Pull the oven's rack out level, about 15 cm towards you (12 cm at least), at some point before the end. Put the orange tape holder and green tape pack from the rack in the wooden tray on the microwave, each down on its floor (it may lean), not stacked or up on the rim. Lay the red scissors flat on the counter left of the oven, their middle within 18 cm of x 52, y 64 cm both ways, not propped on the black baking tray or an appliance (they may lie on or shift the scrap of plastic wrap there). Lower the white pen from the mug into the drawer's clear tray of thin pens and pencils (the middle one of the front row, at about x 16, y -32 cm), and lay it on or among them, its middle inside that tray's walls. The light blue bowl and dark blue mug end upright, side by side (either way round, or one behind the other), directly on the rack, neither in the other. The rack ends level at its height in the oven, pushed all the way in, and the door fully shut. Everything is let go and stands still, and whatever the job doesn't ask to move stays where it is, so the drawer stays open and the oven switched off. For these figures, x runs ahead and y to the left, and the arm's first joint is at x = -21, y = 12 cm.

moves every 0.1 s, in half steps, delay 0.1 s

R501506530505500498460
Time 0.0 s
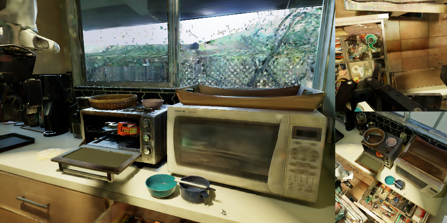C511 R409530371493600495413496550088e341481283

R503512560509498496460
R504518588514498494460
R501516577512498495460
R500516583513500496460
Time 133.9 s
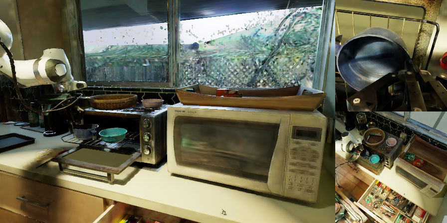C511 R396562482511598515405506530004e371477355

R501506521
R499506515
R499506511
R500506509
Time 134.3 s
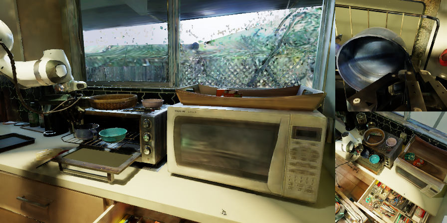C511 R396563484511598517405506530004e372477355

R502506505
R501506503
R500506500
R499506497
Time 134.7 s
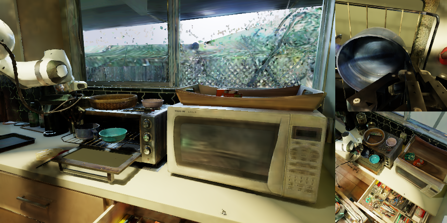C511 R396563485511598517405505530004e372477356

R499506497
R499506497
R499504497
R499504497
R499504497
R499504497
R499504497
R499504497498500499522
R499504497498500499522
R499504497498500499521
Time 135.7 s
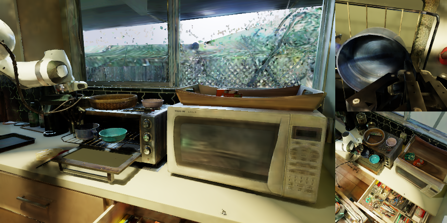C511 R396563485511598517405505530010e372478357

R501492498500500500511
R501478498
R503474499
R502478496
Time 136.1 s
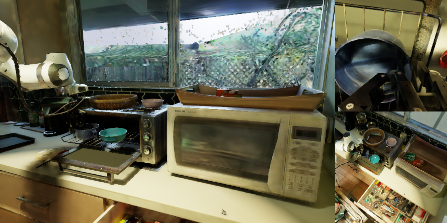C511 R396565485510598516405505530027e373478358

R499486493
R500492491
R498498490
R498502490
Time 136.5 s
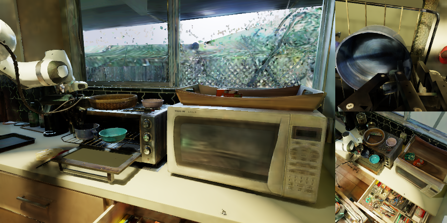C511 R396563486511598517405505530027e372478357

R500504491
R502470483
R506436476502502501500
R512440450506504501500
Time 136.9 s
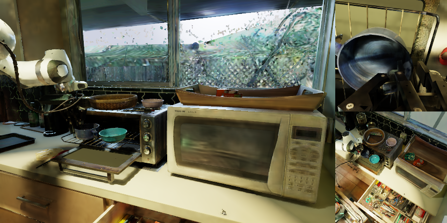C511 R396562485511598516405506530027e372477356

R519460429508504502500
R520488409510504503500
R515506422510502503500
R517512423513502502500
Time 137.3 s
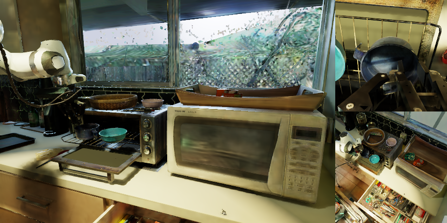C511 R399555476512598517406506534027e370473347

R518514421514502503500
R520516413516502504500
R519510429516500504500
R522520430517500502500
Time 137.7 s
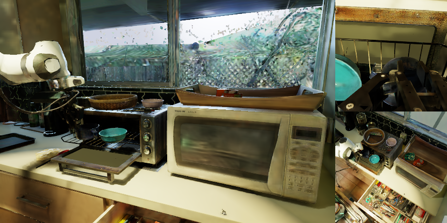C511 R402557464512597520407504537027e366470337

R527530435518500500500
R533542431518500500500
R526534450515500501500
R528544467515498501500
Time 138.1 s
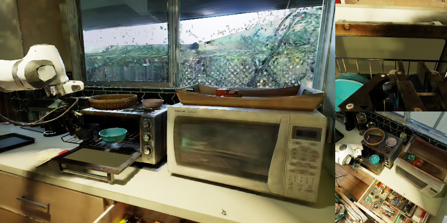C511 R406562453512596524408502539027e363469328

R531556484516498499500
R538572492514498498500
R533560497513498497500
R536554521513496497500
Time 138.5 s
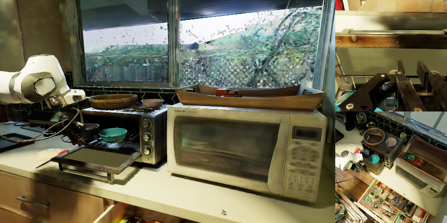C511 R410570448513595528408501540027e363469326

R542548544514496498500
R542534562514496498500
R542524571513496497500
R544512590519496494500
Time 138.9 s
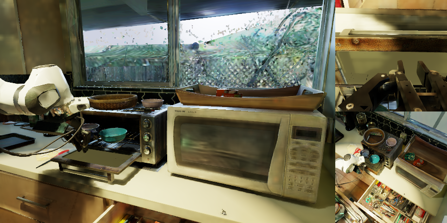C511 R414577450514594532408500539027e365469330

R548502608525496490500
R541500591522498493500
R544502594522498491500
R548500603526498489500
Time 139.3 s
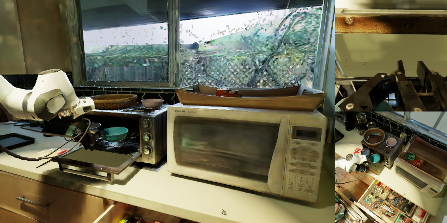C511 R418578460516590540408499539027e369470337

R542498589523498490500
R546500595523498490500
R549500602527498487500
R545500588523498490500
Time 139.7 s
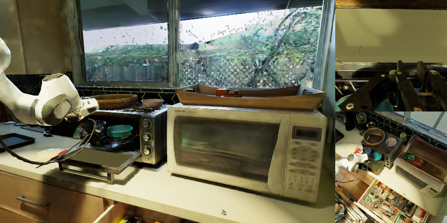C511 R422577470519585549408499538027e372472343

R546502593526500489500
R545502597526500489500
R540500588523500490500
R537502586521500490500
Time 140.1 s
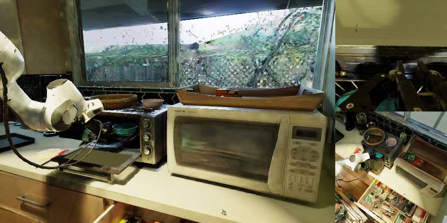C511 R427577479523578558408499538027e376475350

R530500581520500492500
R526498576520500492500
R525498569517500493500
R522498558514500494500
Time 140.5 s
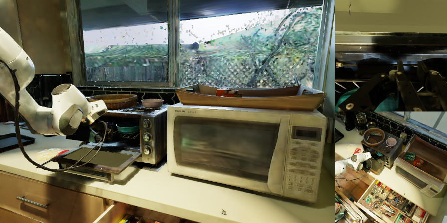C511 R430577487525574563408499538027e379479356

R518498552513500493500
R517498549512500495500
R517498547512500495500
R517496547512500495500
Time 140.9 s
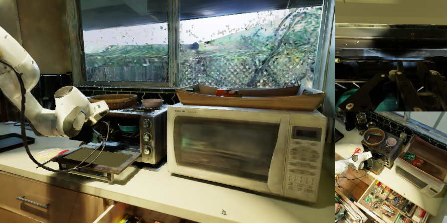C511 R432577491526571565408499538027e380481360

R517496547512500495500
R515498541510500494500
R511498535509500496500
R509498531509498496500
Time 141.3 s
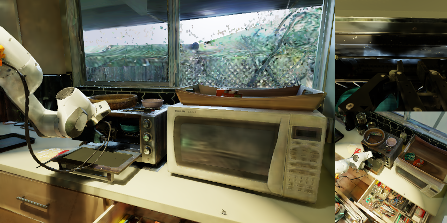C511 R433577493527570566408499538027e380482362

R508498529508498497500
R507498526506500496500
R508498524506500496500
R507498522506500496500
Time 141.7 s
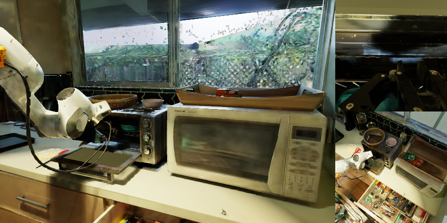C511 R433577494527569567408499538027e381483363

R505500516
R503500508
R502496505
R501494503
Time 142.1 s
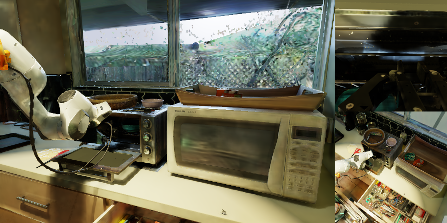C511 R434578497528567569408499538027e381484365

R500492500
R500492500
R501494498
R499496497
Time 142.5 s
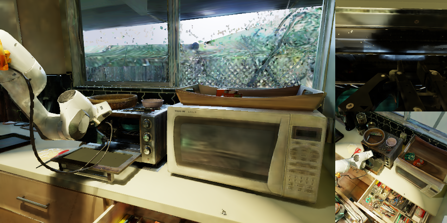C511 R434578497528567569408500538027e381484365

R499496497
R499496497
R499496497
R499496497
R494498468
R486498439
R479500409498500499500
R479504410
R474510397493500501500
R470514388493500501500
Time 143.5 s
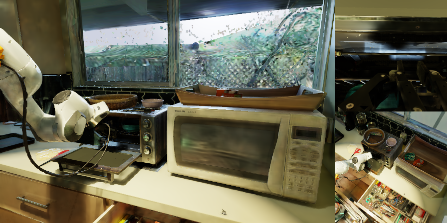C511 R434576491529565570408499539027e379481361

R465518379493500501500
R467520393491500500500
R466520391491500500500
R465518388492500498500
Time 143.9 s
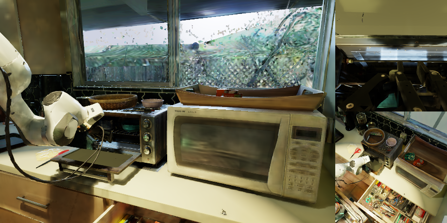C511 R431576479530566569408499540027e377477354

R465518379494500499500
R471518395494500499500
R471516391491500500500
R473516387491500500500
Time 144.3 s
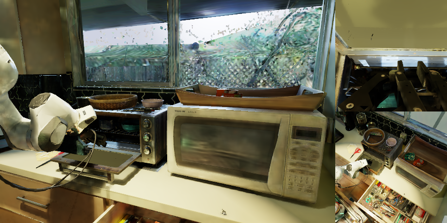C511 R428577467530567568409500541027e374474346

R468516378489500499500
R472514396492500498500
R470514392489498499500
R467514389488498501500
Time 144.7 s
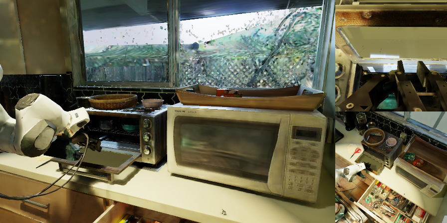C511 R426578455531568567409500542027e371471338

R465516379487498500500
R473516394487500500500
R474530392486500502500
R474546392483500503500
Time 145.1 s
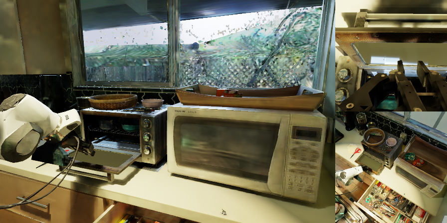C511 R422578444531569565409501542027e369469329

R478554399483498503500
R487568428484498501500
R497574458487498500500
R503574481490498497500
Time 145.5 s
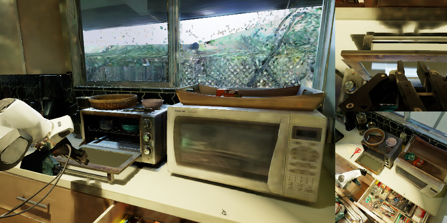C511 R420583434530572562409501542027e367469324

R503564490492498498500
R504564497494498499500
R504558502494498499500
R506552505
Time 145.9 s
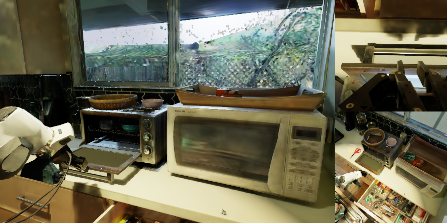C511 R420589434530573561409503542027e370469330

R505548507
R504544506
R502542505
R503542504
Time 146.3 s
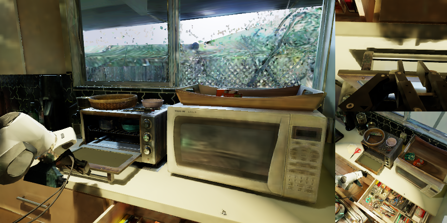C511 R421593435530574561409503542027e372471336

R503542504
R502538501
R501532498
R500526496
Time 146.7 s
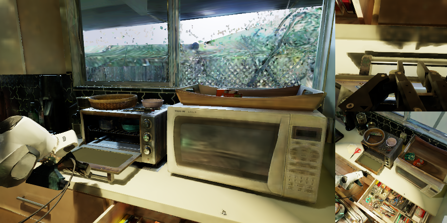C511 R421596436530574561409503542027e373472340

R498522495
R499520493
R498516495
R500512496
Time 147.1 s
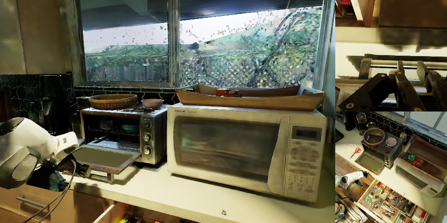C511 R421598436530574560409503541027e374472342

R500506496
hold
hold
hold
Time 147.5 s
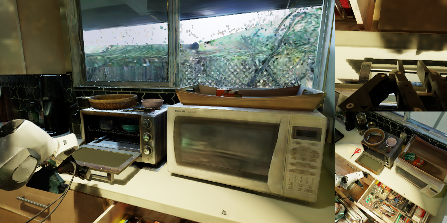C511 R421599436530575559409504541027e374473343

hold
R505498512
R510498523
R514496534
R517500538
R513494531
R507488522
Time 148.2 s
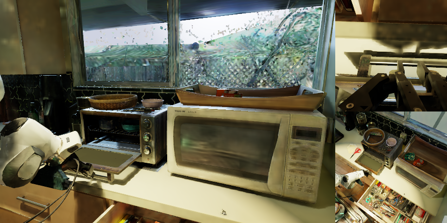C511 R423597440531573561409504542027e374473344

R502470510494500504500
R499450506494500504500
R502422510494500504500
R503398515
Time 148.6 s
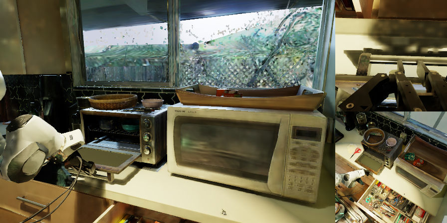C511 R424596441530575559409503542027e374473343

R504382527496498503500
R503376533495496502500
R509380540488494505500
R514386543483494507500
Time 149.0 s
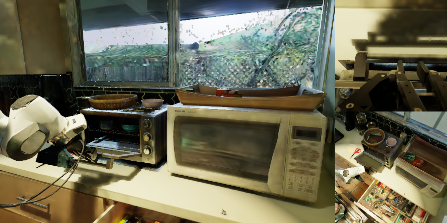C511 R426583445529577557410503543027e369470333

R520394553480496508500
R523402561478496509500
R524414566477498510500
R525424569476498512500
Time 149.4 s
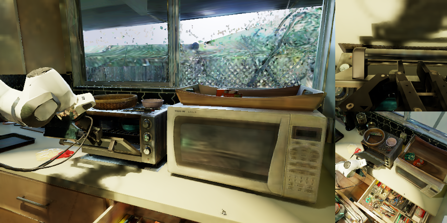C511 R429568452525582551409503541027e364469329

R527434579476498512500
R528446586475498514500
R528456591475498514500
R525466587478498513500
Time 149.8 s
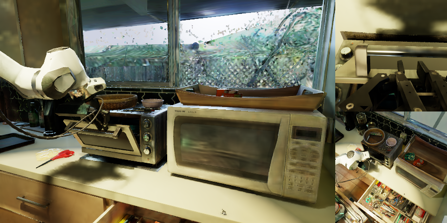C511 R433557461521588542408503540027e367470334

R517478572483498511500
R513484563483498511500
R507488553486498511500
R501486546486498511500
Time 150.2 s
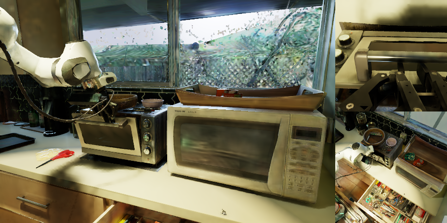C511 R438553471518592535408503540027e375473343

R497488537486498509500
R492490529489498508500
R489492526489498508500
R486494522489498508500
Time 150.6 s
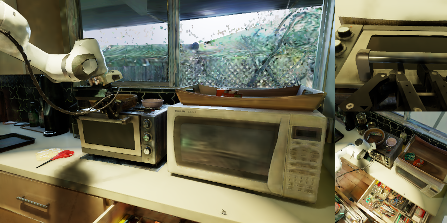C511 R441551476516593532408503539027e379475348

R485494520489498508500
R485494520489498508500
R482496518489498508500
R480496512492498507500
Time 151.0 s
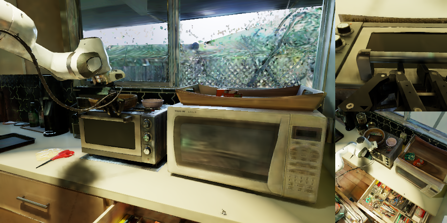C511 R443551479515594530408502540027e381477352

R477496510493498505500
R474494507495498504500
R474492507495498504500
R474492507495498504500
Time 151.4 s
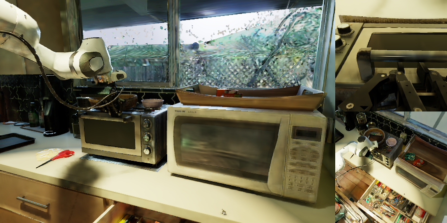C511 R443551480515595528408502540027e382478353

R474492507495498504500
R479494505
R486496502
R494500499
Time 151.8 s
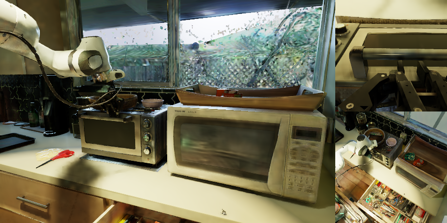C511 R440550481513595527408502539027e382478354

hold
hold
hold
hold
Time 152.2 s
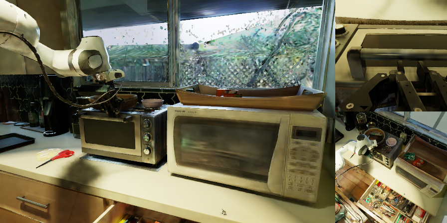C511 R440550481513596526408501539027e382478354

hold
hold
R500478496500500500540
R498458490500500500540
R495438484500500500540
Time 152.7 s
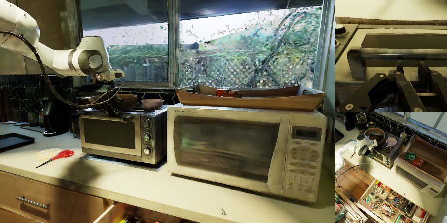C511 R440549481513596526408501539034e382478354

R491424478502498501540
R479422449502498501540
R466424422502498501531
R462440416501498503521
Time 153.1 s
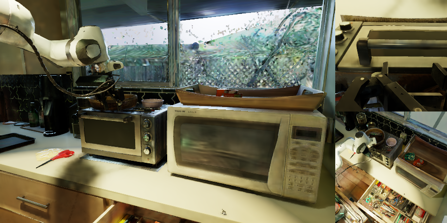C511 R439540478514596526408502540072e380477351

R463460418501498503512
R469478430
R474490442
R481498450501494503500
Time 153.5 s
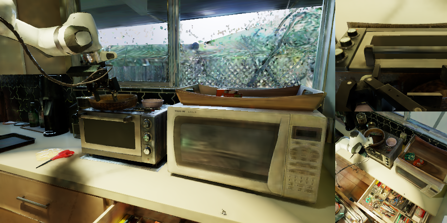C511 R436532470514596526409503541089e375473344

R483498455501494503500
R485498459503494504500
R484496460503494504500
R483494462503494504500
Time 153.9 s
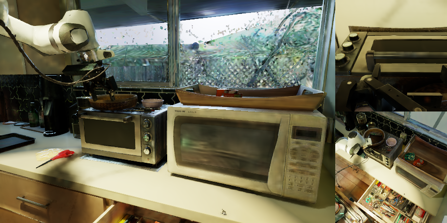C511 R434531467514596525409503541089e373472341

R486496466503494504500
R488498471503496504500
R490502475
R491504478
